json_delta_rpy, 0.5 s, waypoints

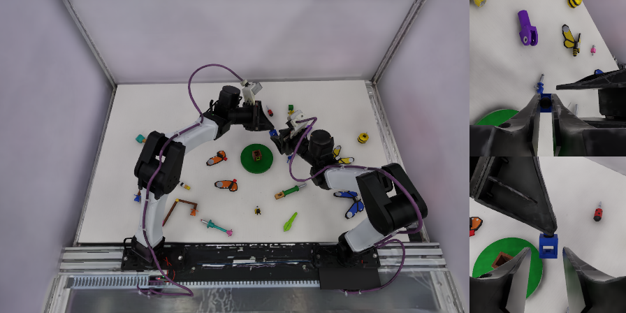R 387 -109 134, 77 62 -17, 63 -78 1, 36. L 422 -83 139, 27 -89 -37, -59 -46 66, 11. Camera -150 17 968, 48 2 -88, -1 -100 -3

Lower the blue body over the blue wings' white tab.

{"right": {"position": {"x": 12.6, "y": 9.1, "z": -9.8}, "rotation": {"roll": -0.6, "pitch": 1.4, "yaw": -0.6}, "grip": 0.41}, "left": {"grip": 0.00}}
